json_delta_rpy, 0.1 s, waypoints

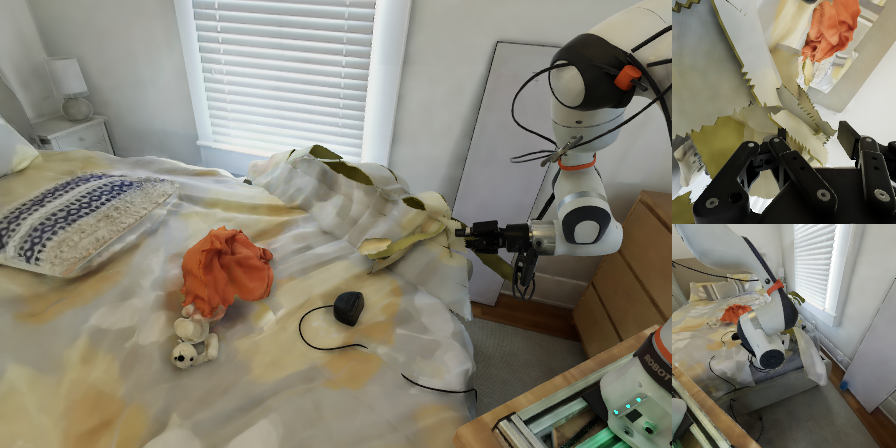R 493 10 158, 66 70 -28, -17 51 84, 58. Camera -68 646 712, 75 -35 -56, -40 -91 4

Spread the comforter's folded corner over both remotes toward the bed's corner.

{"arm": {"position": {"x": -14.0, "y": -42.3, "z": 4.3}, "rotation": {"roll": 2.4, "pitch": 3.0, "yaw": 5.9}, "grip": 0.44}}
